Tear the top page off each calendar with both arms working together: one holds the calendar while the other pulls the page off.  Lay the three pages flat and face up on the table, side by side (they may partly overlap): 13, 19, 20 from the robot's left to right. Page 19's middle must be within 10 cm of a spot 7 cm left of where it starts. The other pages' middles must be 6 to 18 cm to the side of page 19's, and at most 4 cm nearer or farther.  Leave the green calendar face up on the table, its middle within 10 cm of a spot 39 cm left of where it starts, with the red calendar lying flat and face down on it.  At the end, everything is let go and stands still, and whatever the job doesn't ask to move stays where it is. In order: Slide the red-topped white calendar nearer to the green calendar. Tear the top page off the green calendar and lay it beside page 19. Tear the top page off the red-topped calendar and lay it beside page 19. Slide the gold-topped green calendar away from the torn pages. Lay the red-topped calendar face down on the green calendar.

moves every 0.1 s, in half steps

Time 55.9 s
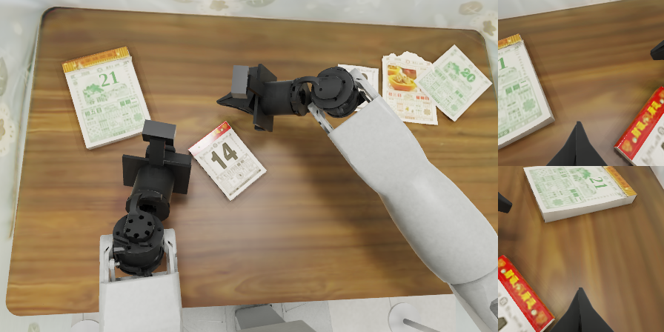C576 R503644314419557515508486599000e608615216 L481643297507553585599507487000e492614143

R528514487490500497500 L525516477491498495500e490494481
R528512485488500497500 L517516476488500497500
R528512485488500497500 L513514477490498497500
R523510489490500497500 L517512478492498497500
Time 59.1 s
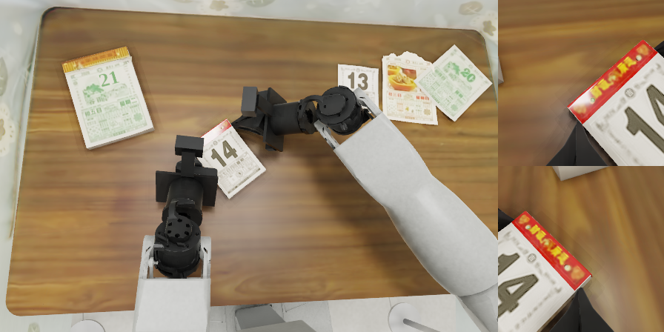C576 R510655307423563510511498599000e611616211 L490656292504563577600503492000e490613141

R480458480501494506500 L519456510506506497500
R480452480503494508500 L517446512508506499500
R484470480499496508500 L519460510506504497500
R484490478497496506500 L519478508505504494500
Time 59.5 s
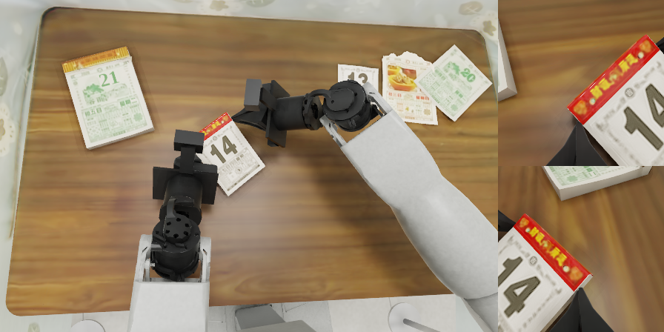C576 R509647308422561512511495599000e612616211 L490650292503562578599505491000e488613141

R483500476496494504500 L519490508505504494500
R482500478496494504500 L519490506505504494500
R482498478496494504500 L519490506505504494500
R480498478496494504500 L519490508505504494500
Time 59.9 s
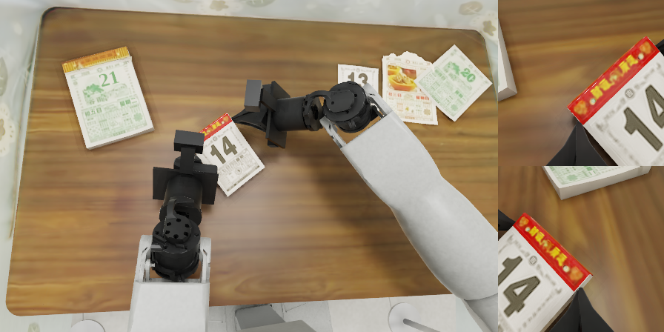C576 R509648307422561512512495599000e612616210 L490650292503562578599505491000e488613141

R482498480496494504500 L517490508503504494500
R484498480498494502500 L515492506502504496500
R484498480498494502500 L517490506502504496500
R484498482498494504500 L515490506502504496500
R484498482496494504500 L515492508502504496500
R484498480496494504500 L517492508502504496500
R484496480498494504500 L515490506504504496500
R484496482498494504500 L515490508504504496500
R484496482498494504500 L515490508503504494500
R484496482498494504500 L517490508503504494500
R482476482500496504500 L515470510506506497500
R482456482503498506500 L513450510508506499500
R467432492507500511500 L498426522512508503500
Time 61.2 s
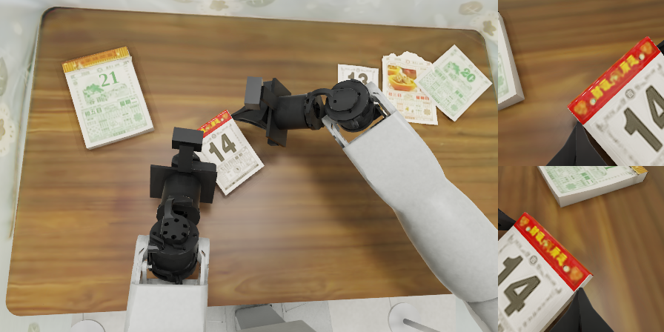C576 R509643308421560515513493599000e611616210 L489645293503561579599507491000e486613141

R454424501507502511500 L486416533514510504500
R438422511509506513500 L471414547516512504500
R428418518511506513500 L460414554518512504500
R426434518513504513500 L460430554517512506500
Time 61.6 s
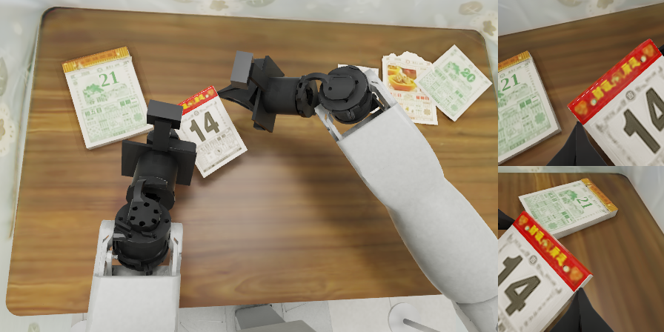C576 R501630314420554526521486597000e605617211 L480631300503554584598514487000e477615146

R426450518513502513500 L462446550520514504500
R441468507509500511500 L478464536516512502500
R437478507511500511500 L476476536516510504500
R432480514517500514500 L471478543518512504500
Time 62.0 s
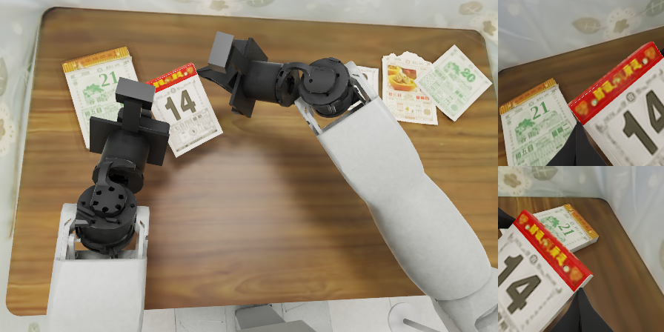C576 R493625319418547533527479594000e598617212 L471626306504546589597520485000e469615150

R441484507511498511500 L480482536514510504500
R437482507513498512500 L474480535518510504500e477502524
R431480518519500512500 L471480541522512504500
R434484513515498510500 L474488535518510504500
